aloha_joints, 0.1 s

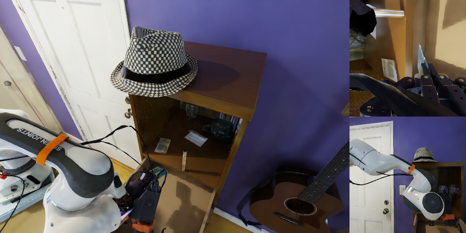R joints -98 28 33 -106 52 120 149, 406 -523 -363, 80 28 -54, -49 -21 -84, 4. Camera 255 -813 202, 50 59 -64, 76 -65 1
[-1.715, 0.494, 0.581, -1.851, 0.902, 2.090, 2.602, 0.05]

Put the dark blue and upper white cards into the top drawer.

[-1.601, 0.529, 0.528, -1.810, 0.772, 2.217, 2.723, 0.00]
